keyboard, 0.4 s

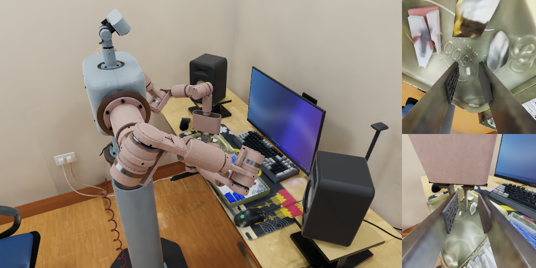R 37 836 1166, 21 26 94, 97 1 -22, 30. L 27 922 1251, -1 100 -5, 92 -1 -39, 30. Camera 953, 0 56 83, 100 0 0

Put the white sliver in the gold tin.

L> d33 r105 w10 k10 q8 j3
